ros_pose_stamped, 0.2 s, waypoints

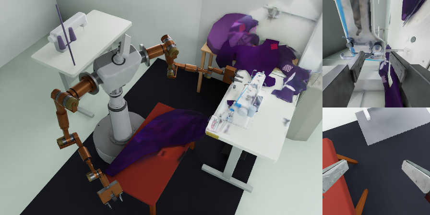R 630 -443 -186, 53 -2 -85, -2 -100 1, 84. L 531 921 127, 94 35 0, 0 1 -100, 37. Base. Head 50 49. Camera 1436 -682 1763, -51 41 -76, 63 78 0
right_pose: {position: {x: 0.6304, y: -0.4434, z: -0.1864}, orientation: {x: 0.962, y: -0.006, z: 0.274, w: 0.007}}
right_gripper: {position: 0.0838}
left_pose: {position: {x: 0.5308, y: 0.9205, z: 0.1271}, orientation: {x: -0.579, y: 0.404, z: -0.400, w: 0.584}}
left_gripper: {position: 0.0372}
base: {forward: 0.0000, left: 0.0000, turn_left: 0.000}
head: {pan: 0.869, tilt: 0.849}

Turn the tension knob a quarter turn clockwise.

right_pose: {position: {x: 0.6304, y: -0.4435, z: -0.1864}, orientation: {x: 0.962, y: -0.006, z: 0.274, w: 0.007}}
left_pose: {position: {x: 0.5024, y: 0.9111, z: 0.1232}, orientation: {x: -0.582, y: 0.404, z: -0.398, w: 0.582}}
left_gripper: {position: 0.0364}
base: {forward: 0.0000, left: 0.0000, turn_left: 0.001}
head: {pan: 0.866, tilt: 0.850}
